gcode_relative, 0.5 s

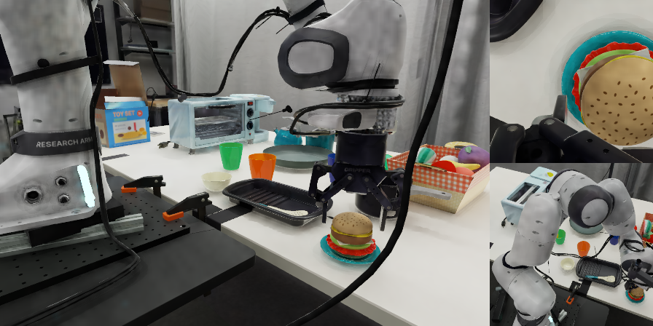R 319 -398 52, -1 0 -100, 49 -87 0, 88. Camera -133 -615 296, 66 70 -28, 73 -68 0

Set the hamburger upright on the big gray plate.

G91 G1 X-0.4 Y0.9 Z-10.0 A0.0 B0.0 C0.0 S88.4
